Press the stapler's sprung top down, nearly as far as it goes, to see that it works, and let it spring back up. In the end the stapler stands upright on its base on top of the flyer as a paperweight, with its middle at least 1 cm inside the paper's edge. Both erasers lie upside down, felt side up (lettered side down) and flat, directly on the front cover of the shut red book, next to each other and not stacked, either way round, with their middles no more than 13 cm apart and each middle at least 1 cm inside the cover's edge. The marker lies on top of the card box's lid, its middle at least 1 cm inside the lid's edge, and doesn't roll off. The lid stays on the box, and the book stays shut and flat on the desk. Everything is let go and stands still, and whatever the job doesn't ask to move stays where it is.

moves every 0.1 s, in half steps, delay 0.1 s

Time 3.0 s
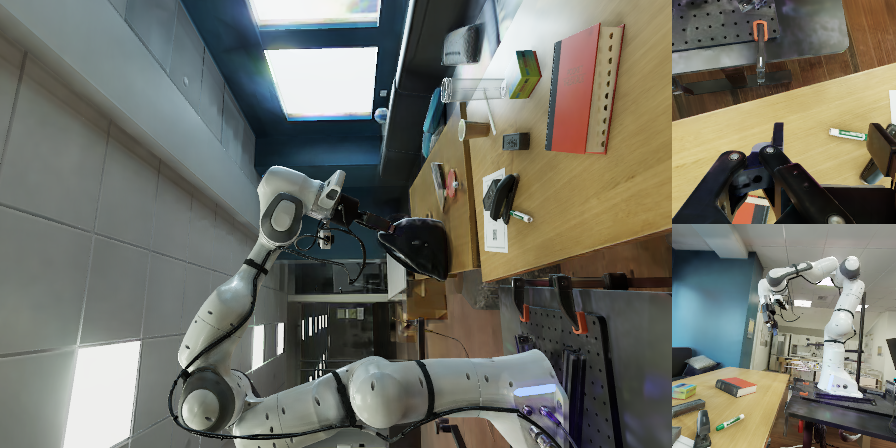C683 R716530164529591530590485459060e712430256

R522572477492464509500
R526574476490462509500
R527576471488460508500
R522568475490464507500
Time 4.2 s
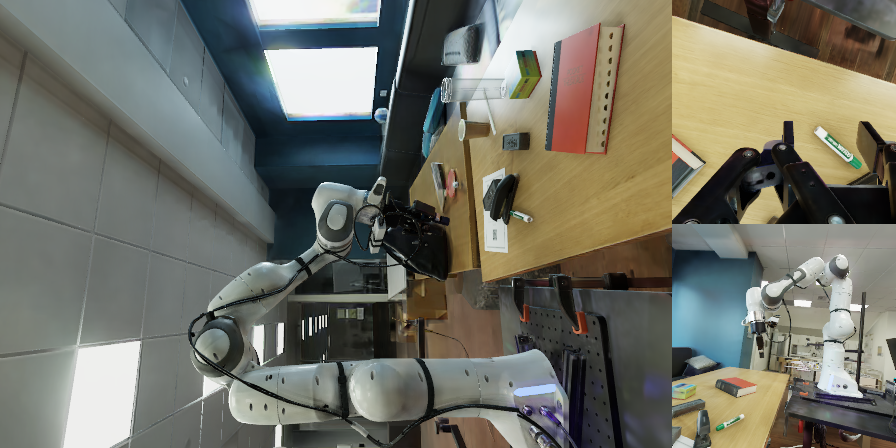C683 R731562154506596526599490513051e713431235

R528568473488464501500
R529572473488462501500
R531576470488460501500
R527568471488464501500
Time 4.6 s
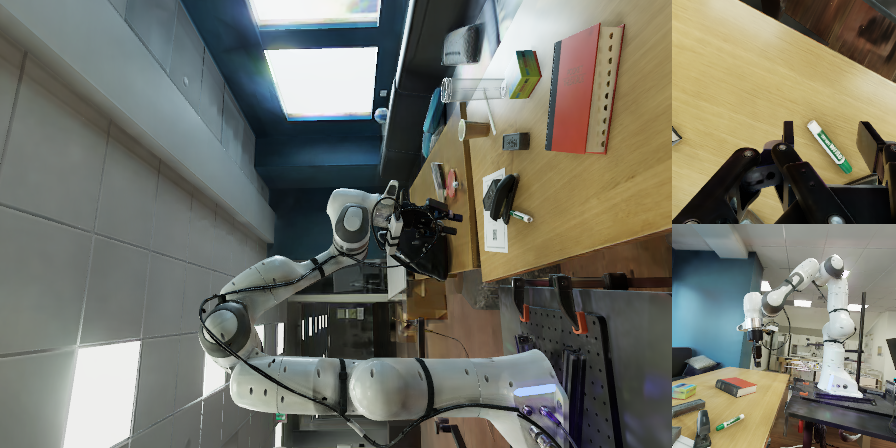C683 R735573151502598521595492530051e714433227

R531574472488464501500
R535578469487462500500
R531568470489466499500
R535572469489464497500
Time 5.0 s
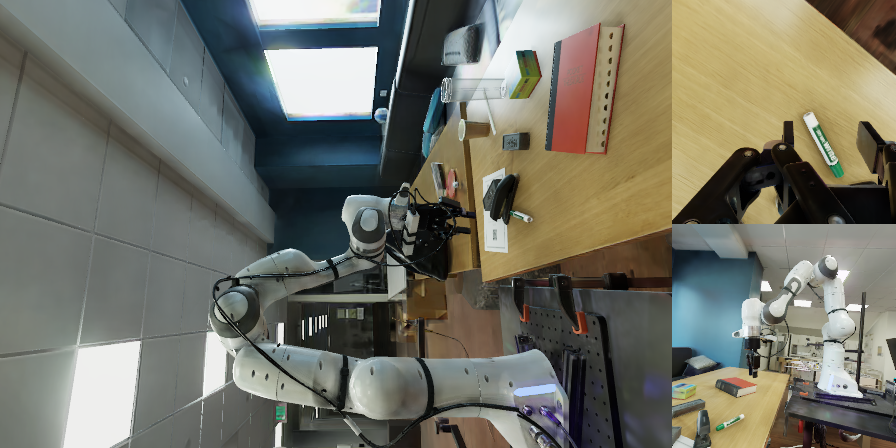C683 R740584148498599515588494547051e716437219

R537576464487460498500
R535566463489464497500
R537572462489464497500
R536572460489464497500
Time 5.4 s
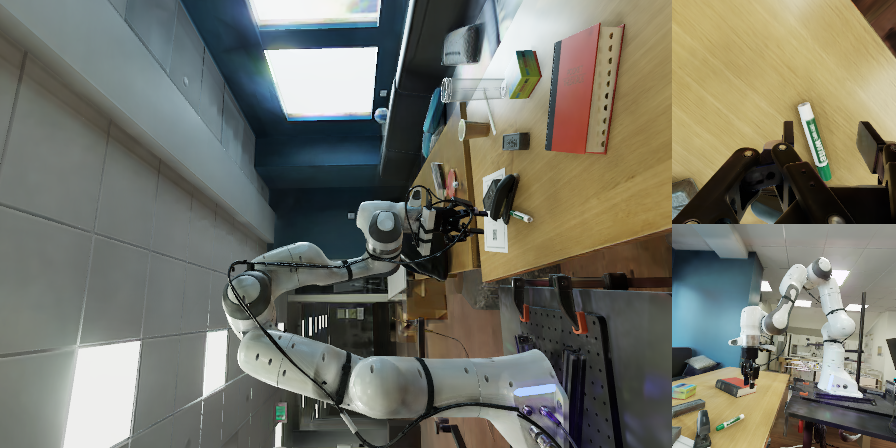C683 R745594145497599510579496561051e717441210

R532568461489466497500
R522550468493474498500
R516544470493478498500
R514536469493480498500
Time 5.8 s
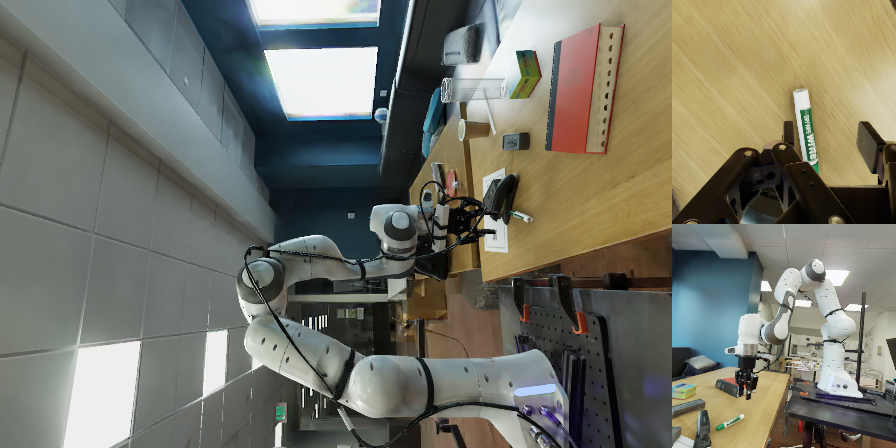C683 R749603143498600506569497572051e719447202

R512532469491482498500
R510530472493484498500
R509526474493486498500
R508522477494486500500
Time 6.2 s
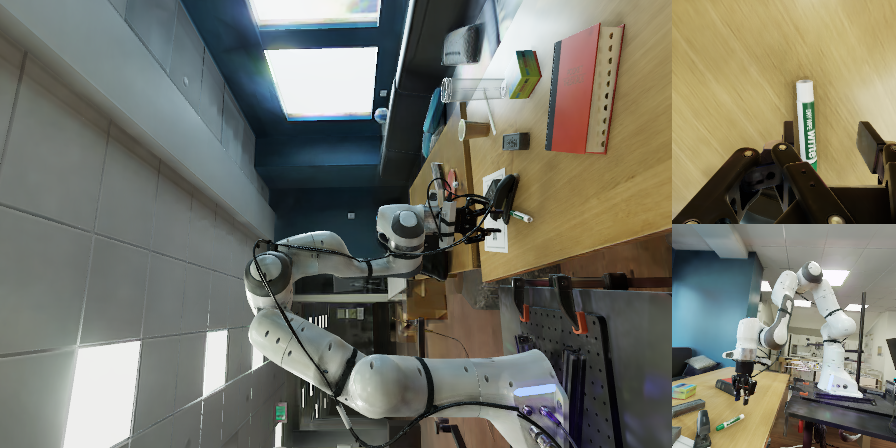C683 R751607141499600504564497577051e719450198

R508520477494486500500
R508520477494486500500
R508518477494488500500
R504514480494490500500
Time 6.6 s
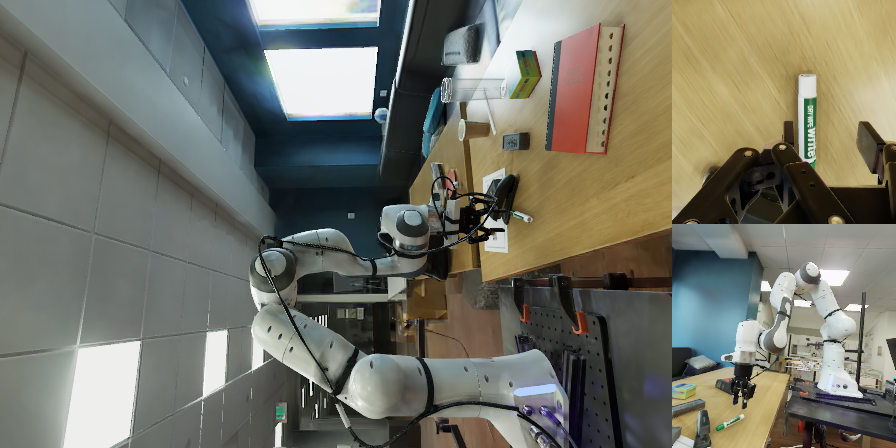C683 R753610140500600503560498580051e720452195

R501510481496494499500
R499504484496494501500
R497502484496496501500
R497500484
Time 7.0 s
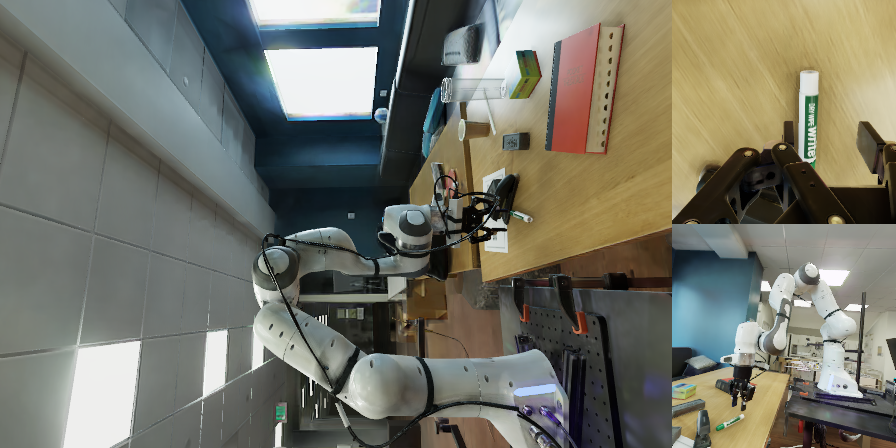C683 R753612139500600502559498581051e721454194

R498500486
R499500488
R500502492
R501502496
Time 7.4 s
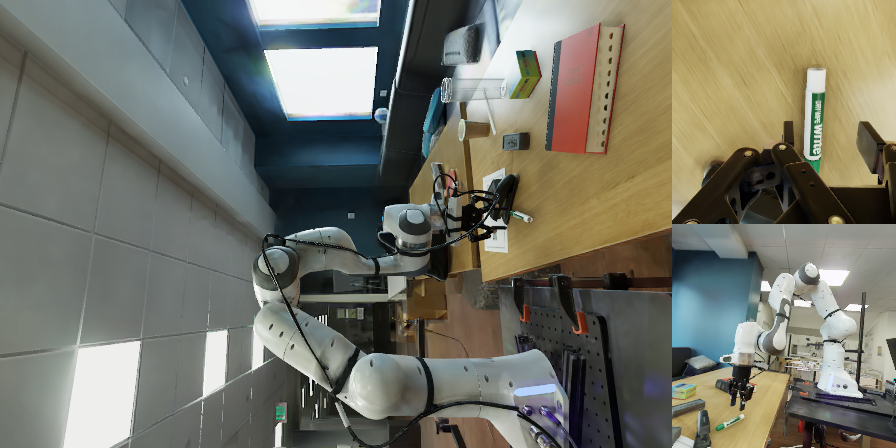C683 R753611138500600501558500582051e721454194

hold
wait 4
R500518500
R501536498
R503548497
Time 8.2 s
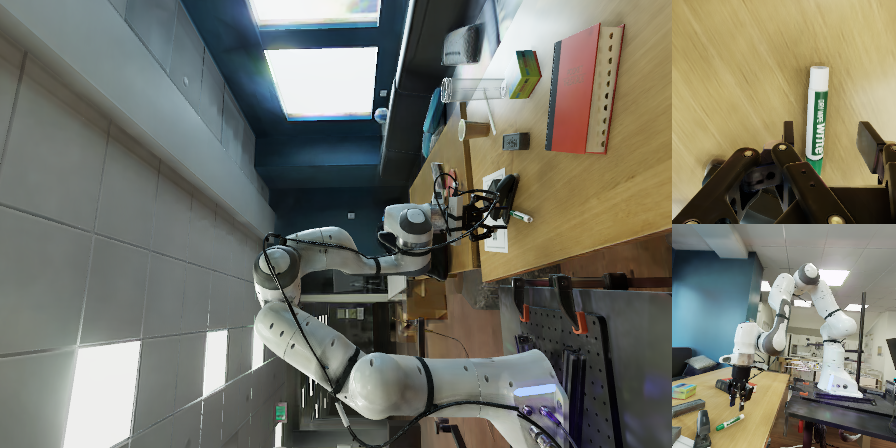C683 R753612137500600500557500582051e721455193

R505542496
R505538496
R507530494
R505526494
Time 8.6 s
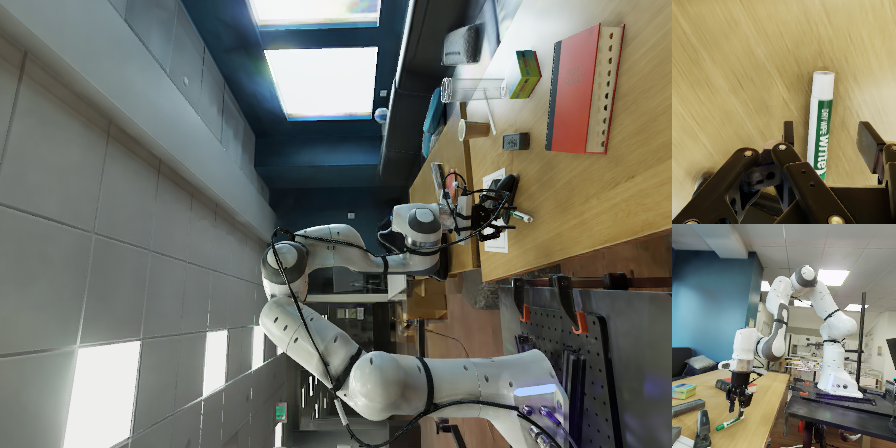C683 R753618137500600501556500583051e723459190

R505524494
R505522496
R505522496
R505522496
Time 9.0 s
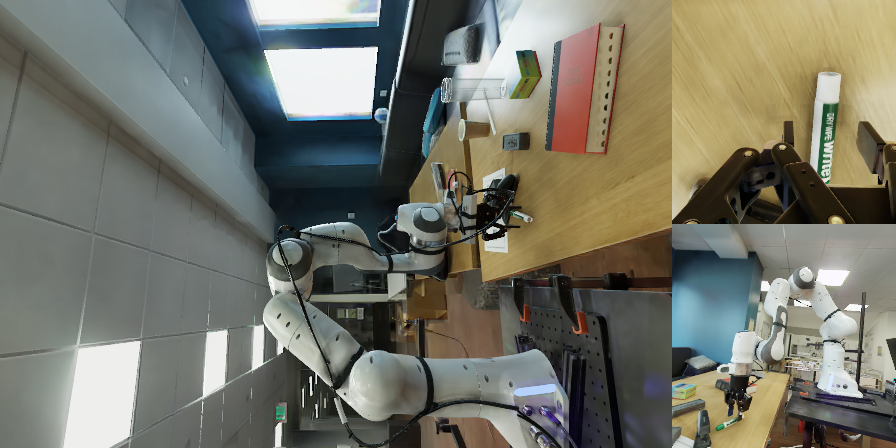C683 R753622137500600501556500583051e724461188

R503518497
R504512499
R504506499
hold
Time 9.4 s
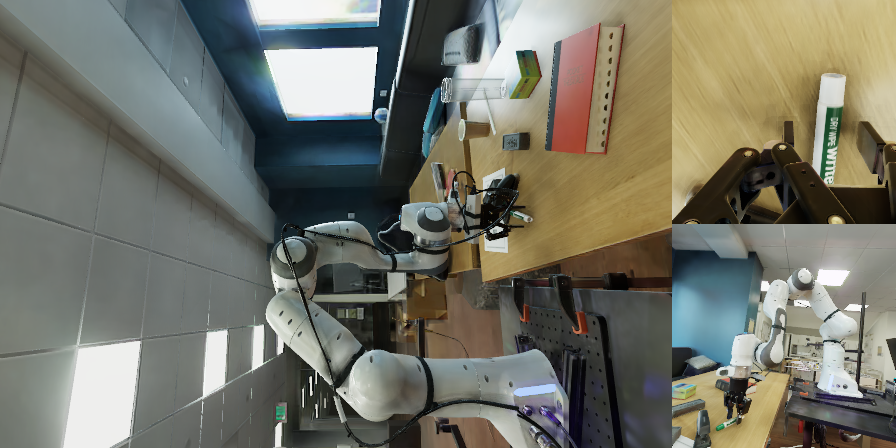C683 R754624136500600501555500583051e725463187

hold
hold
hold
hold
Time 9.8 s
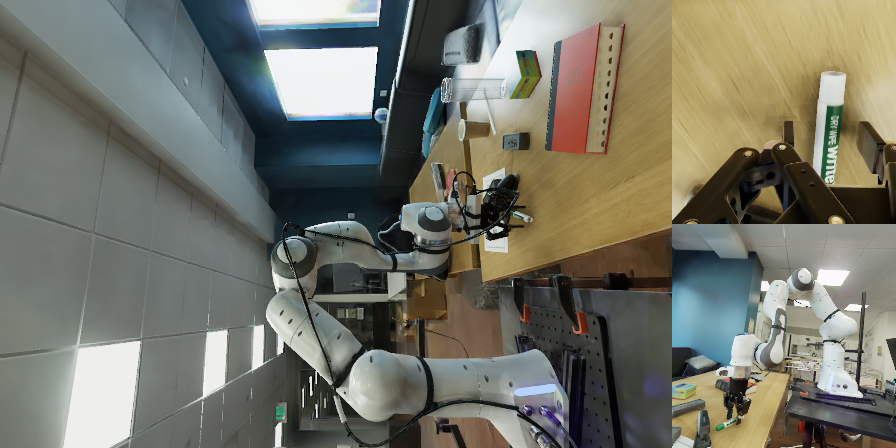C683 R754624136500600500556500583051e725464186

hold
hold
hold
hold
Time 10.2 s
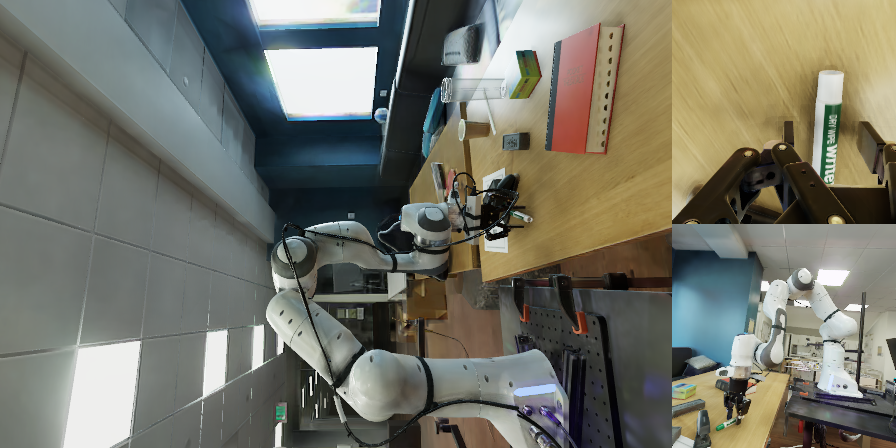C683 R754624136500600500557500582051e725464186

R498500501500500500460
R500500500500500500460
R500500500500500500460
R500500500500500500461
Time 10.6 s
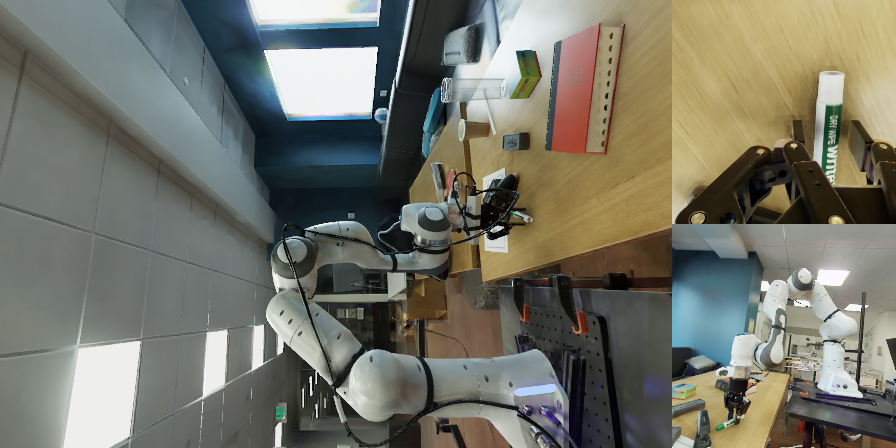C683 R754624136500600500557500582034e725464186

R500500500500500500471
R500500500500500500480
R497456497500500500481
R496410493500500500481
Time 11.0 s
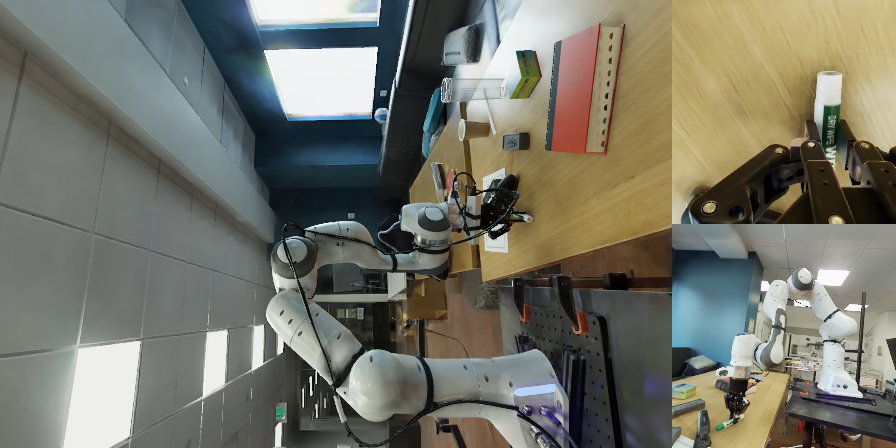C683 R754624136500600500557500582018e725463187

R481376472500504500481
R463354461502508499490
R447368453504512501490
R440394451506512500490
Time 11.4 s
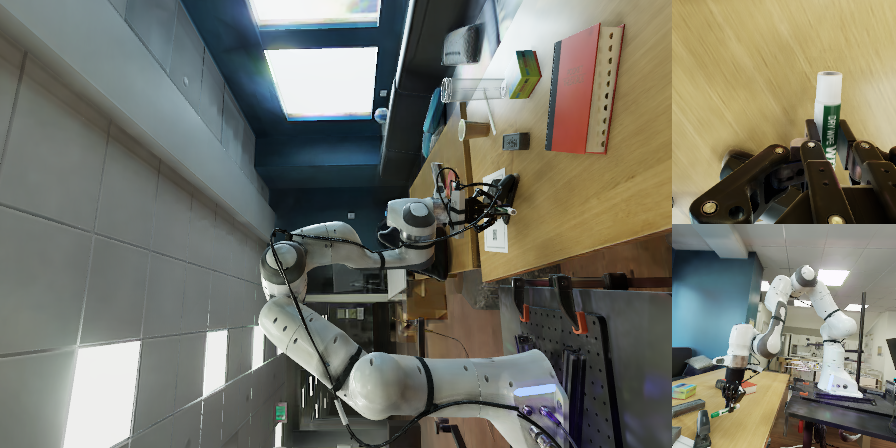C683 R753612129500600498560502580018e721457191

R442422451508512500490
R449446446508512498490
R453460441507512496490
R454466436507512496490
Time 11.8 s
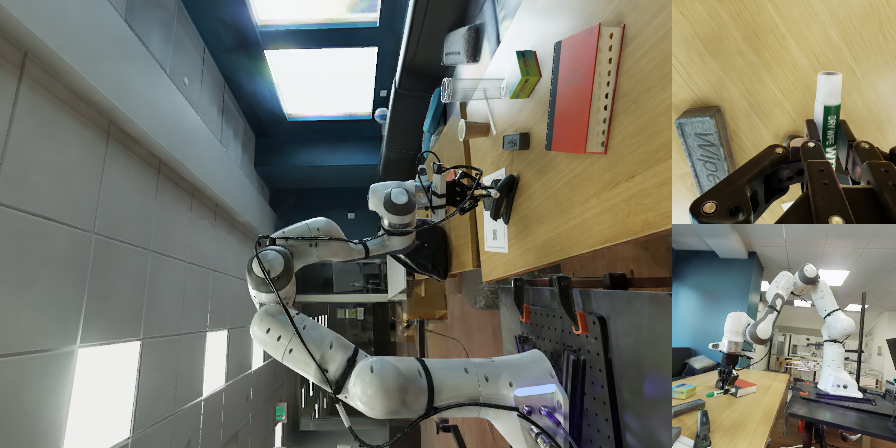C683 R743600119498600497566503575018e716452195

R455474432507512496490
R456484428509512495490
R455492426508512493490
R454498422508512493490
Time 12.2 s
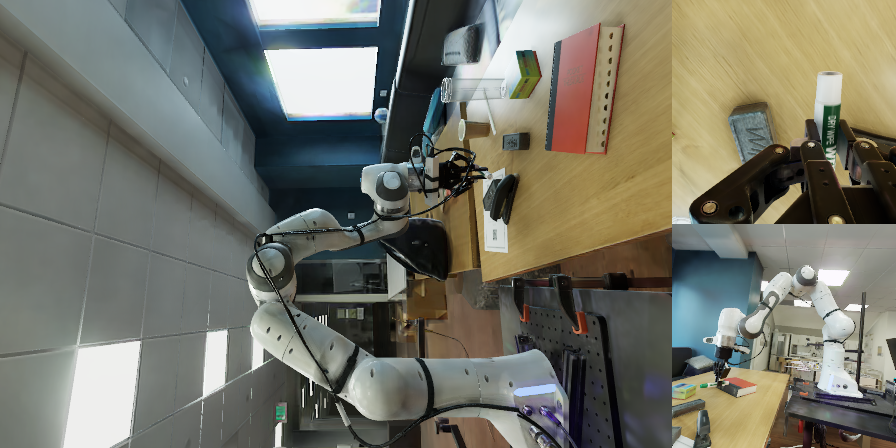C683 R736596108498600497572504569018e713453194

R452500420507512494490
R453502418507512494490
R453500418507512494490
R455500417508512493490
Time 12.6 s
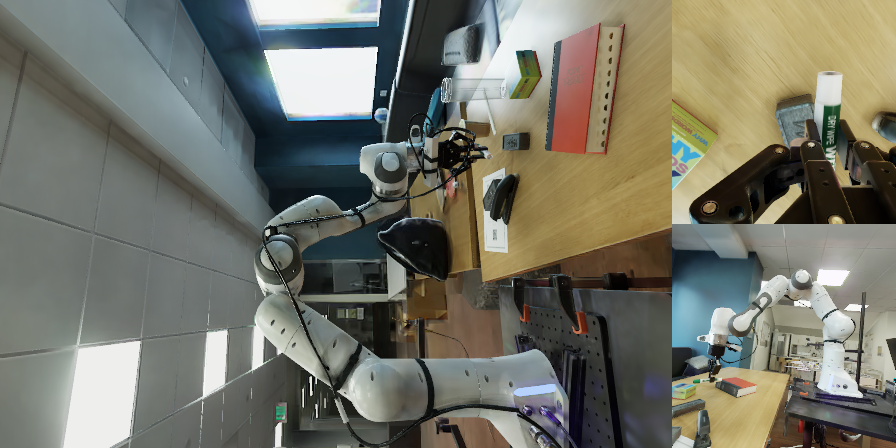C683 R727595096497600497577504564018e710458189

R454500416508512493490
R456500413507512494490
R456502413506512492490
R456502413506512492490
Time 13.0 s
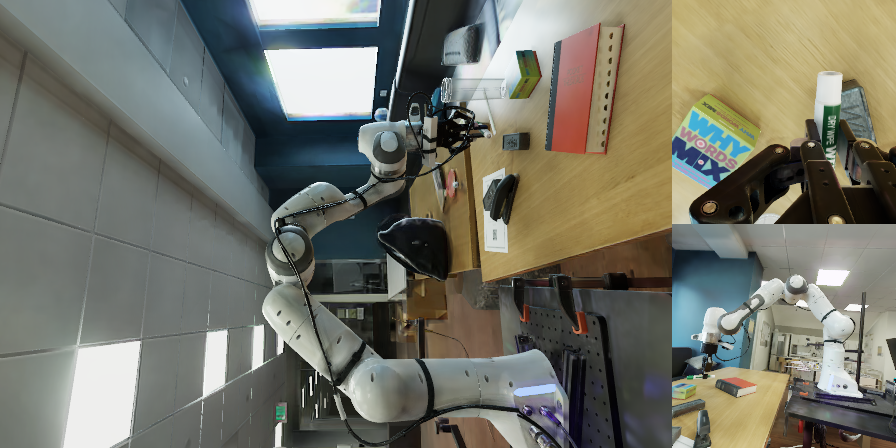C683 R719594084497600498582504557018e708465184

R456506413506512492490
R456510413506512492490
R457514412506514492490
R460528414505514490490
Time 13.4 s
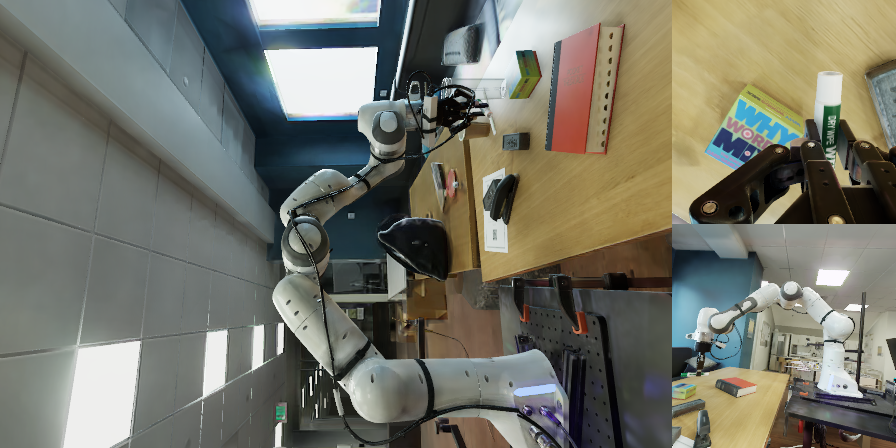C683 R711594072496600498586505551018e706474179

R461538416505514490490
R464546421505512490490
R476540438503510491490
R486544454503506491490
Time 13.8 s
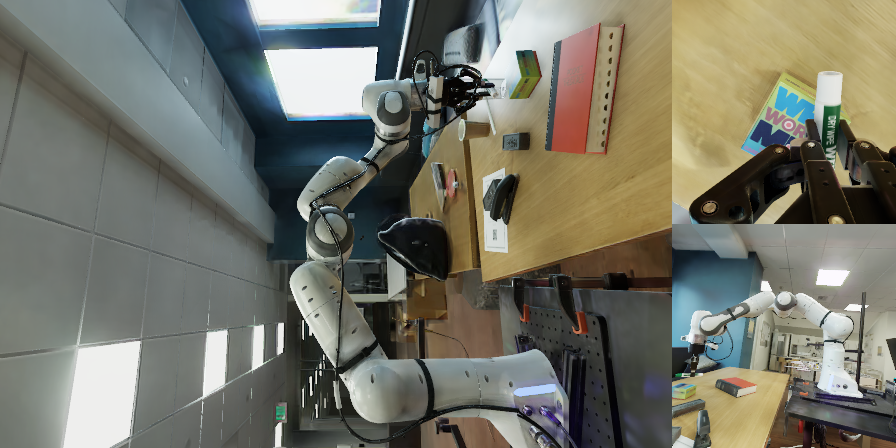C683 R704598061496600499589504546018e705488173

R495544470503504489490
R500540479503504489490
R502536485503502491490
R503528489503502491490
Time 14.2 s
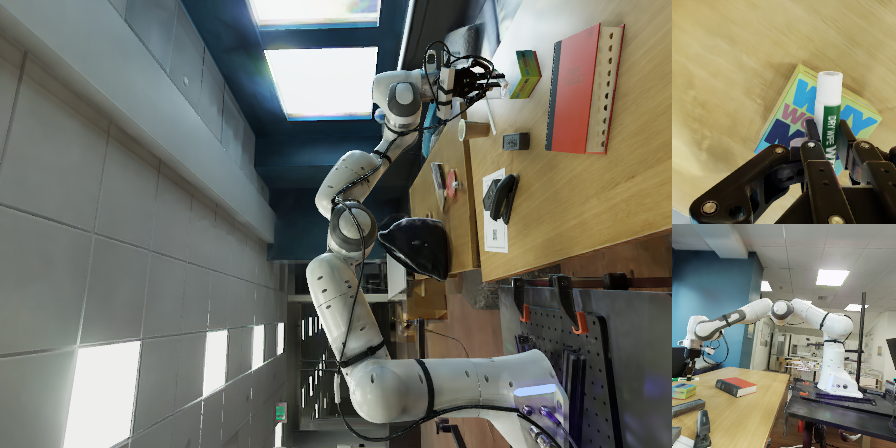C683 R702605057496600499590504543018e705500171

R504522493503500491490
R505518494503500491490
R507516496503500491490
R508512498503500491490
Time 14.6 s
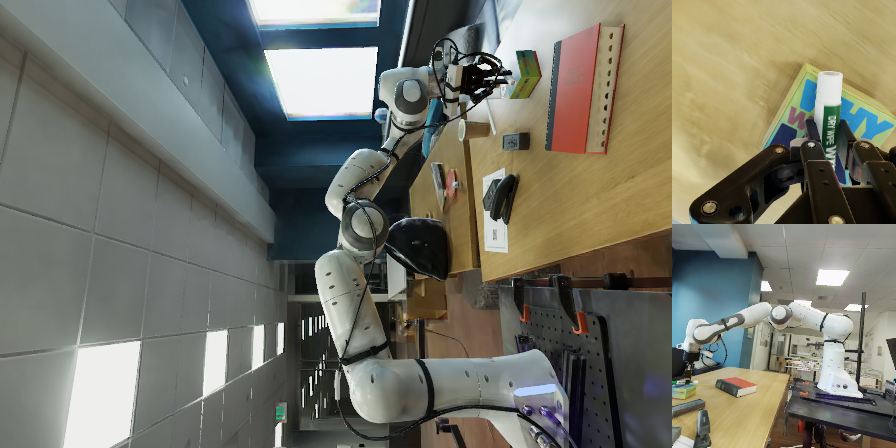C683 R701609055496600499590504542018e705506170

R508510500503500491490
R509510502505500490490
R509506503505500490490
R509504503505498490490
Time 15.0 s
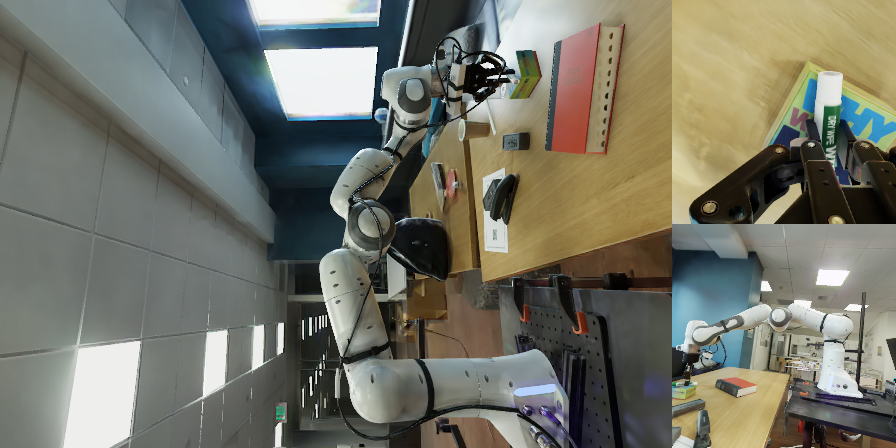C683 R701611054496600499591504542018e705509170

R509504503503498491490
R510504505503498491490
R508504506503498491490
R508504506503498491490
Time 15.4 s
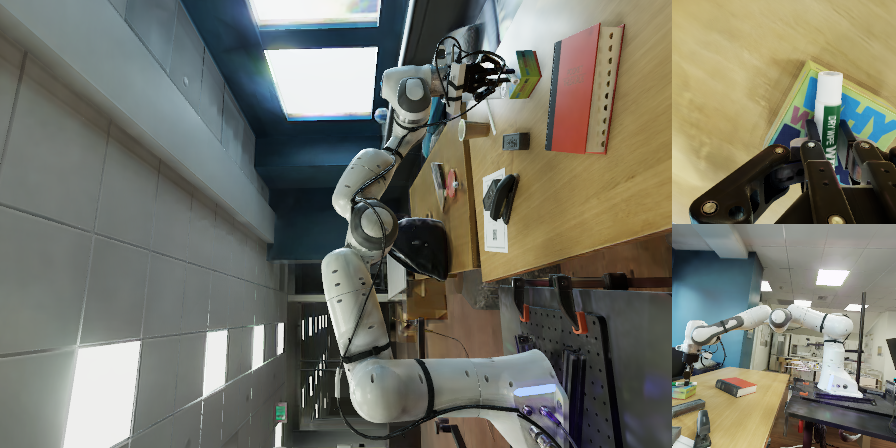C683 R701611054496600499591504542018e705510170

R506504507504498493490
R504504505503498495490
R501504504
R501504504
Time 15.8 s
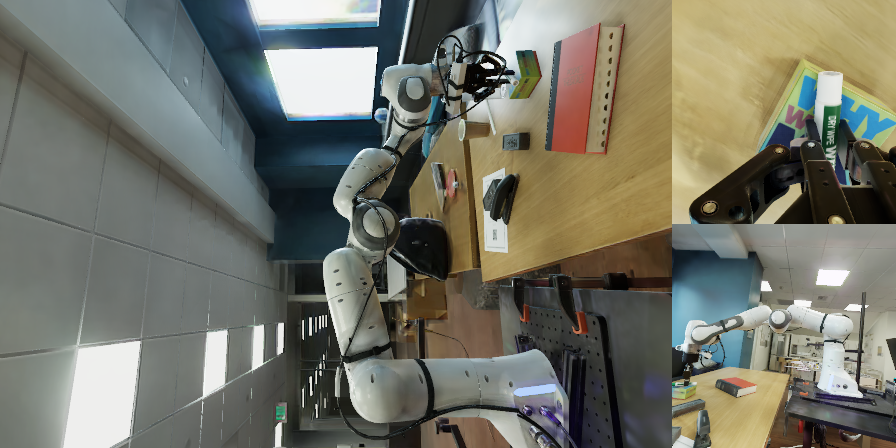C683 R702611054499600500591501542018e705511170

R501504504
R501504504
R499504504
R501504504
R501504504
R499504504
R499504504
R501504504
R501504504502500499522
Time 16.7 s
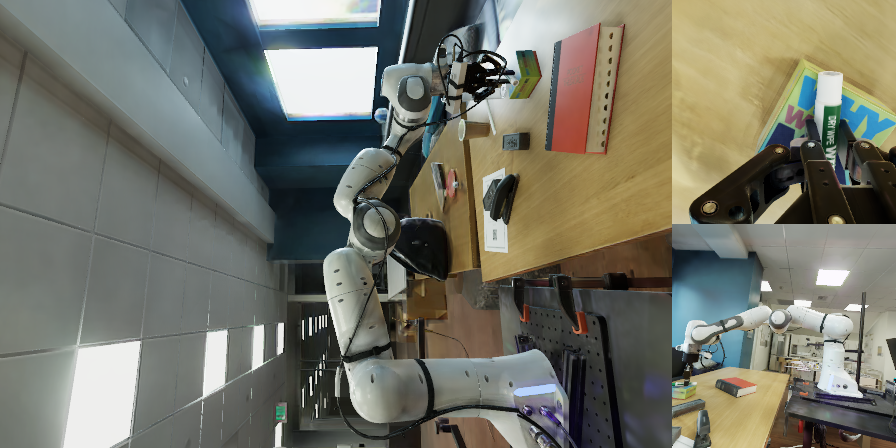C683 R702611054500600500590500543018e705512170

R499502504502500499522
R501502504502500499522
R499496498500500500514
R517462508500492500505
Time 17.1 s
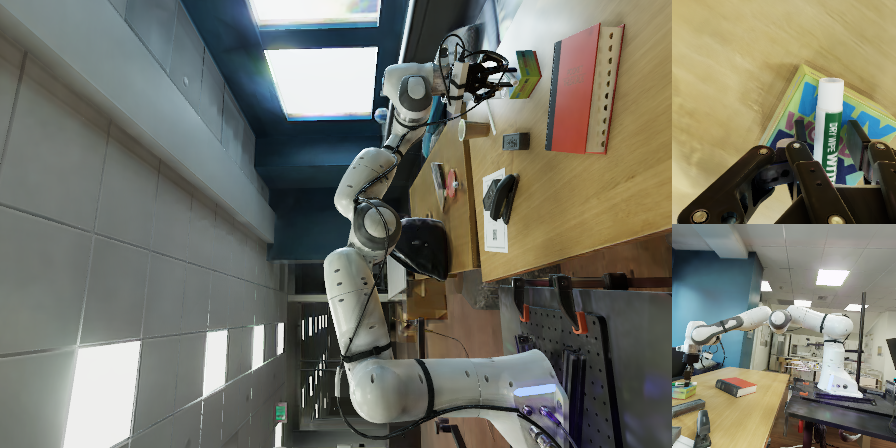C683 R701612055500600501591500542038e705511170

R530426518498484501500
R553428537498470501525
R565430550498460501525
R555442551497464503522
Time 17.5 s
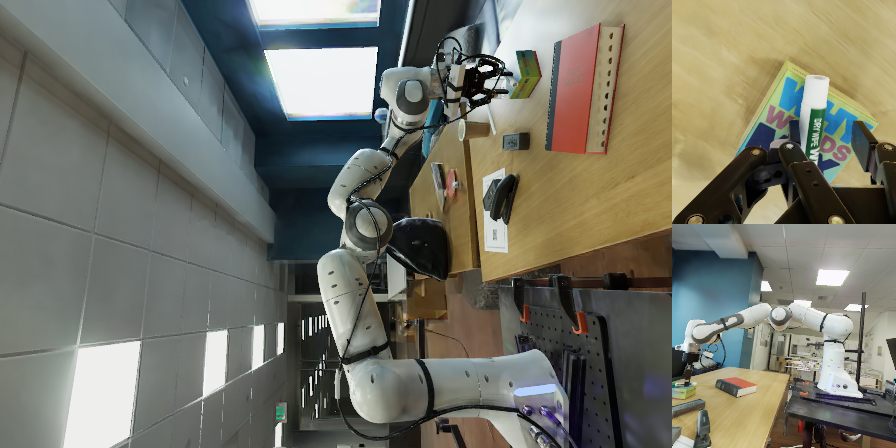C683 R706609057502600502587497550048e706505170

R555456561497460505513
R555466565496458507500
R544468556496462507500
R548468557493460506500
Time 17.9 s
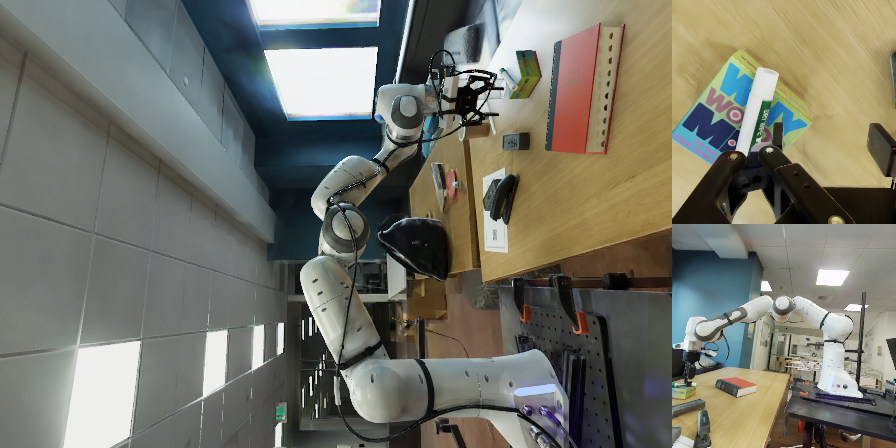C683 R717608065503600503576496565066e707493172

R551464558493456506500
R541464548492462507500
R546464551492460507500
R551464554491456505500
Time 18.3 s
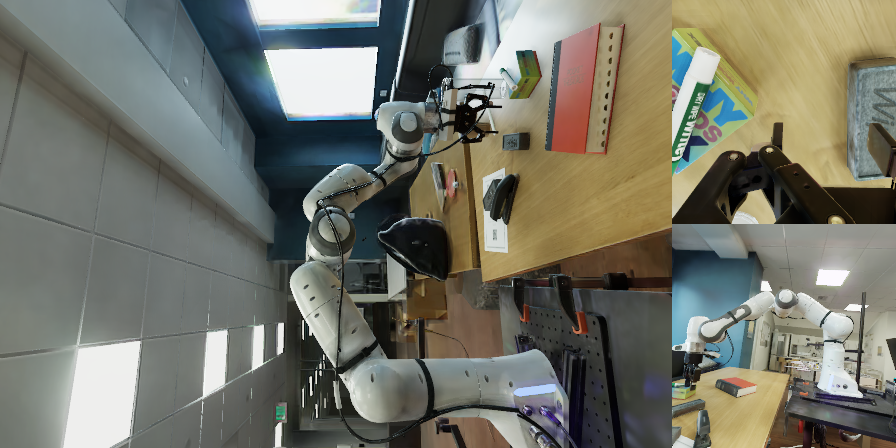C683 R726608073503600504562495578066e708485174

R543464546491460505500
R548464548491460505500
R550464550491456505500
R543464541491462505500
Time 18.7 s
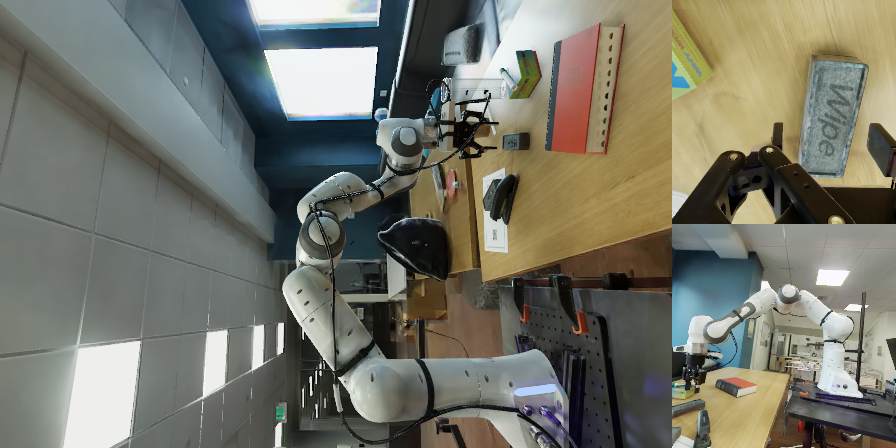C683 R734608081503600504546495589066e710479176

R548466544491460505500
R551466545489456505500
R542466538489462505500
R548466542488460503500
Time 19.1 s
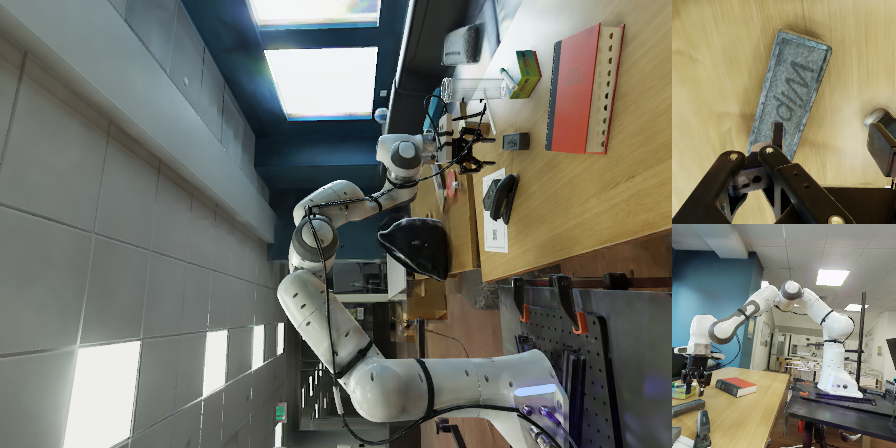C683 R743608089502600505528495596066e711475178

R552466543490456503500
R544466535490462503500
R547468538488460503500
R552468541488456503500
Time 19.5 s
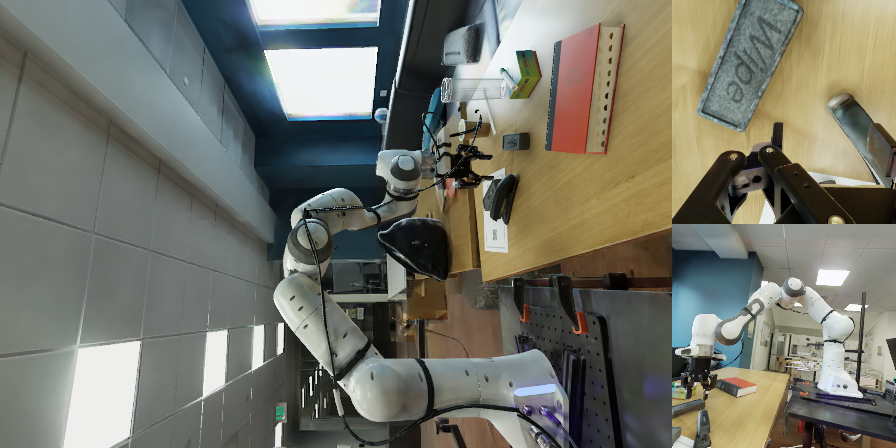C683 R752608097502600505510495599066e713472180

R544470535488460503500
R551468539488458503500
R554468540488456503500
R545468533488462501500
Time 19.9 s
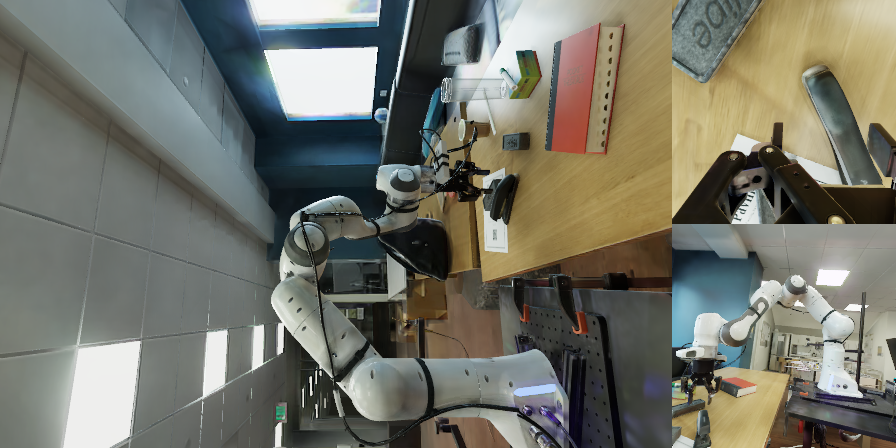C683 R761608104501600505490495599066e715469181

R549468533488462501500
R546470530488462501500
R544470529490462501500
R530470516490472501500
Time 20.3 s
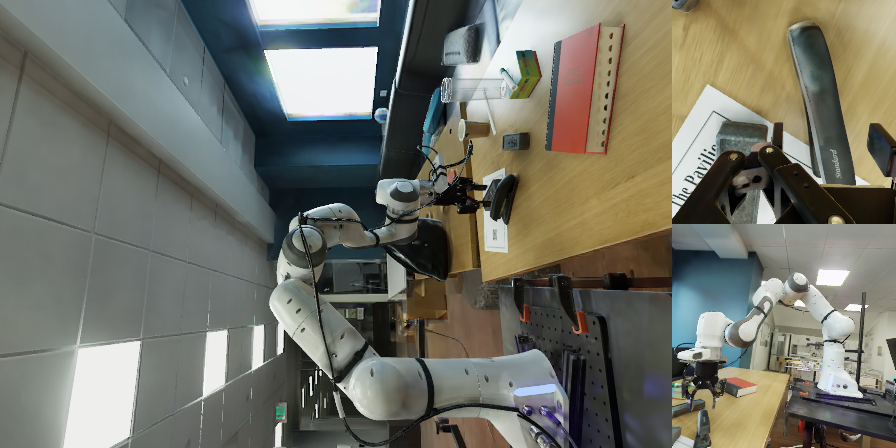C683 R770608112501600505472495596066e718468182

R526470509488476501500
R520470504488478501500
R520470504488478501500
R520470503488480501500
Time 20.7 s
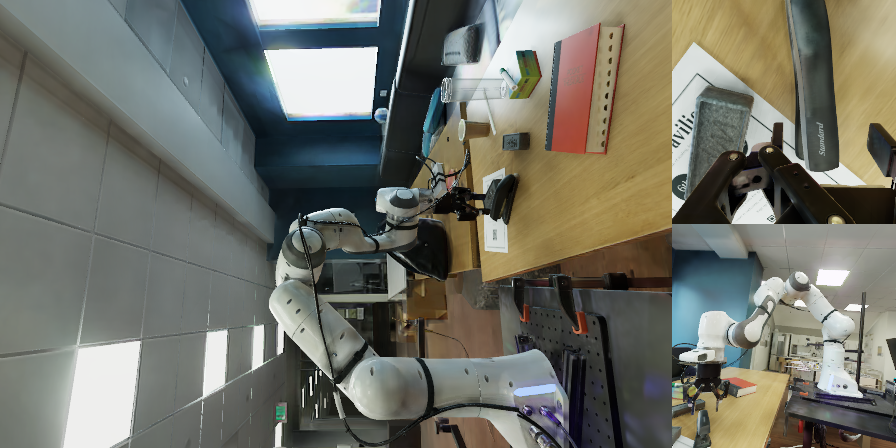C683 R774609116500600505462495592066e719467183

R516470499488484501500
R514470498490486501500
R513470496489486499500
R511470495489486499500
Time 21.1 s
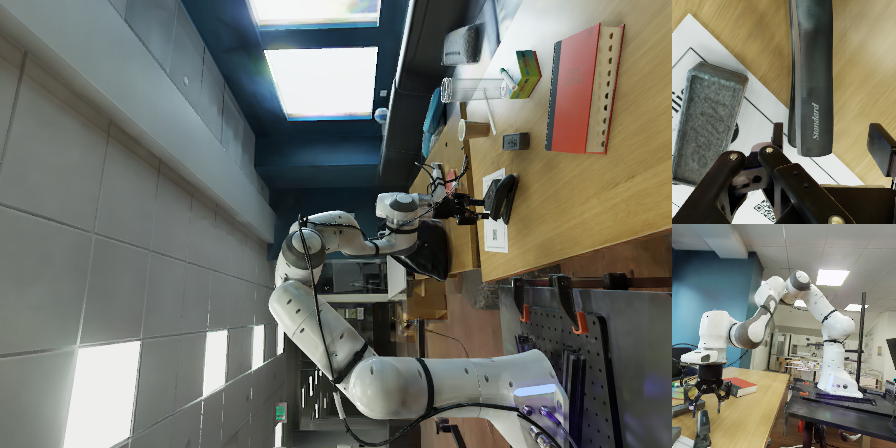C683 R778609119500600505456495589066e720467183

R511470495487486500500
R506472492488490501500
R503470489488492501500
R500470485488494501500
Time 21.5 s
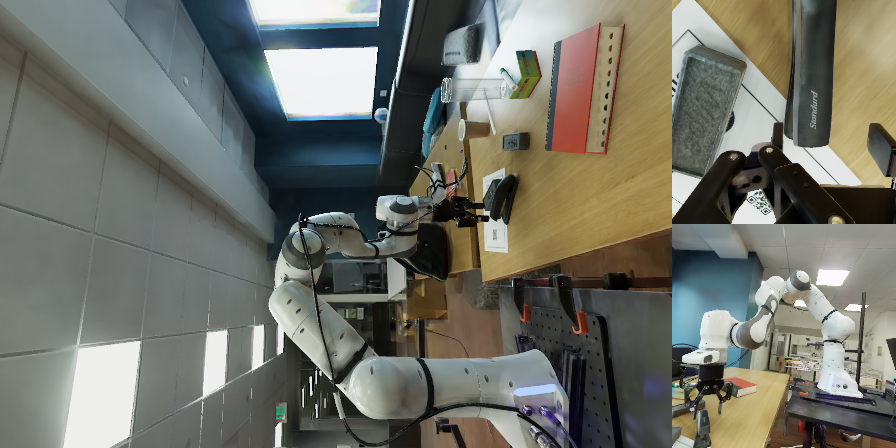C683 R779609120500600505452495587066e721466184

R499470482488496501500
R499470482490496501500
R499470482490496501500
R498474486490498501500
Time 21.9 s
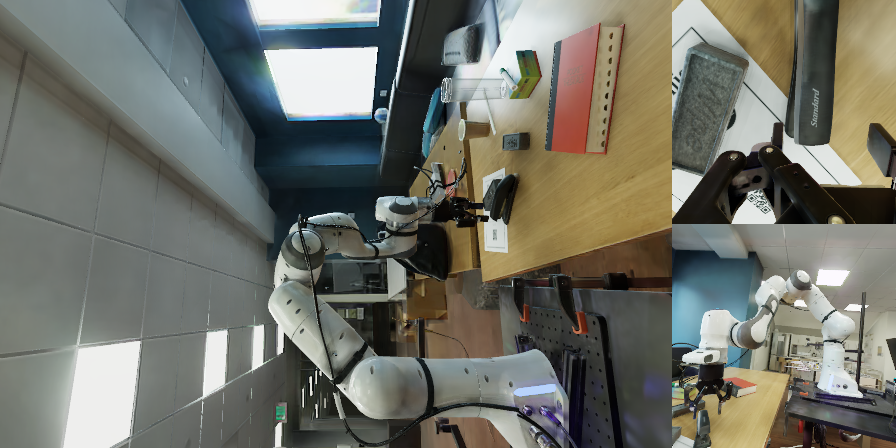C683 R779608120500600504451497587066e721466184

R498482492492498500500
R498492499
R496500501
R496506499
